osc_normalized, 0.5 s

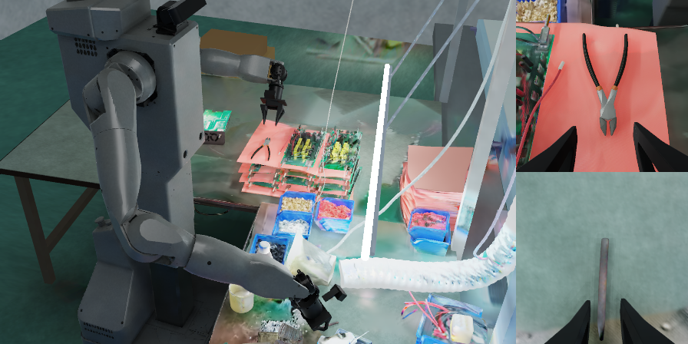R 665 -294 19, 28 29 -91, 69 -72 -1, 24. L 239 485 206, 7 -70 -71, -100 -9 -1, 45. Camera 881 -1455 1362, -28 78 -56, 94 34 0

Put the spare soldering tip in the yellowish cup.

[-0.001, -0.044, -0.033, -0.006, 0.000, -0.017, 0.58, 0.000, 0.000, 0.000, 0.000, 0.000, 0.000, 0.01]
